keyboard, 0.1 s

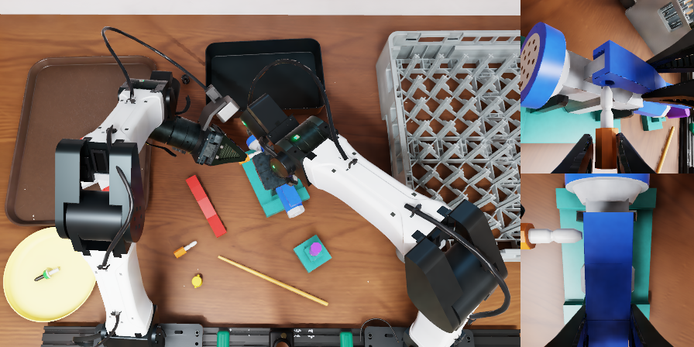R 32 791 293, -10 97 24, 91 -1 41, 23. L -45 795 322, 85 50 -15, 30 -71 -64, 13. Camera 898, 0 94 34, 100 0 0

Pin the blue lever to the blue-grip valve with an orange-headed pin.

R> x10 L> d1 w1 x13
